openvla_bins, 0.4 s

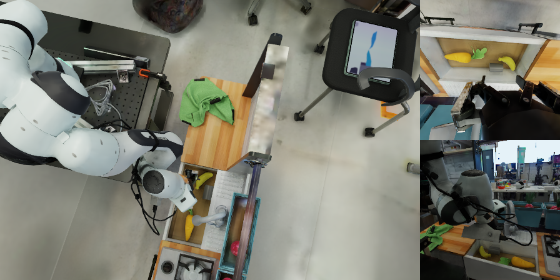R -56 202 1173, 32 23 92, 14 -97 19, 82. Camera 1227, 0 -19 -98

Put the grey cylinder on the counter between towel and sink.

133 129 136 128 128 130 247
